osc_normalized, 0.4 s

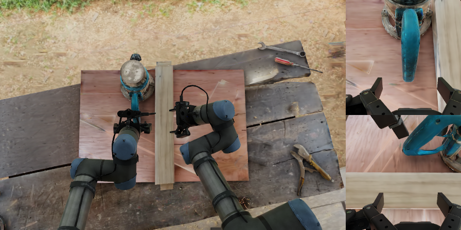R 615 2 108, -3 65 -76, 100 3 -1, 88. L 602 155 139, 41 1 -91, 1 -100 -1, 87. Camera 406 -6 1457, 17 0 -98, 1 -100 0

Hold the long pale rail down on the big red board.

[-0.002, -0.065, 0.134, 0.000, 0.000, 0.000, -1.00, -0.065, -0.001, 0.133, 0.000, 0.000, 0.000, -0.99]
